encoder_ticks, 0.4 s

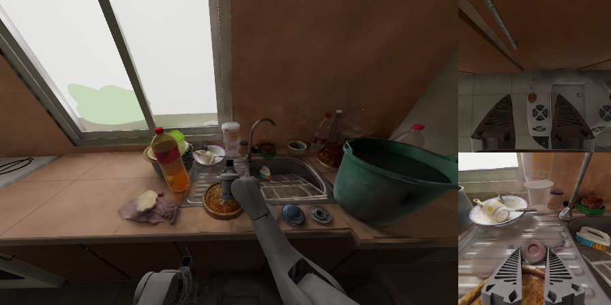R joints -42 13 -30 -104 25 -58 -50, 624 56 10, 79 4 -62, 3 -100 -3, 65. L joints 88 0 0 -123 0 75 1, 198 228 -303, 17 0 -98, 0 -100 0, 119. Base. Camera 50 28 556, 84 4 -55, 2 -100 -3
1572,2200,1704,865,2336,1394,1481,65,3049,2046,2051,649,2045,2901,2057,119,0,0,2048

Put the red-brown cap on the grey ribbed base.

1574,2204,1704,860,2338,1381,1477,62,3049,2046,2051,649,2045,2901,2057,119,0,0,2048
